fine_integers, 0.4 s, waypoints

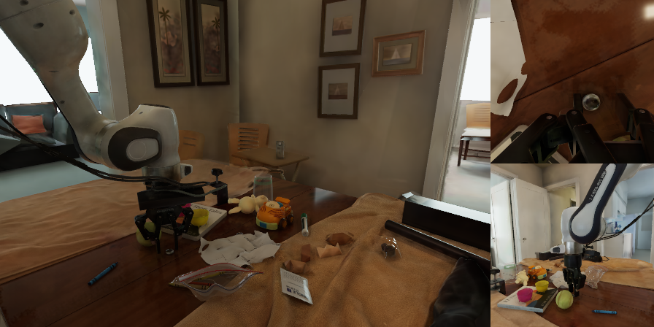R 492 166 23, -1 0 -100, -95 31 1, 39. Camera 207 -453 415, 64 72 -26, 75 -66 -1
49242,16595,2300,18457,-25402,-112,3939

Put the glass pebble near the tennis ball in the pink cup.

50278,17152,843,18483,-25411,11,4020
